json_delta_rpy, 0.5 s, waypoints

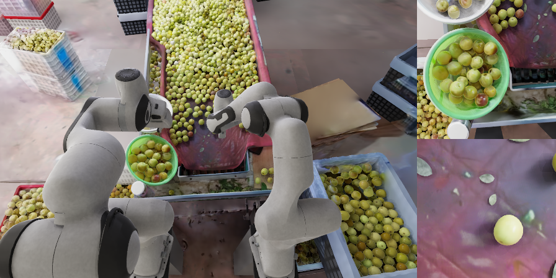R 609 -52 102, 2 1 -100, 100 5 2, 45. L 334 252 470, 3 1 -100, -1 -100 -1, 78. Camera -200 28 1242, 54 -1 -84, 1 -100 2

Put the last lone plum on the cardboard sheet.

{"right": {"position": {"x": 23.0, "y": 20.4, "z": -25.2}, "rotation": {"roll": -0.3, "pitch": 1.0, "yaw": 0.1}, "grip": 0.60}}
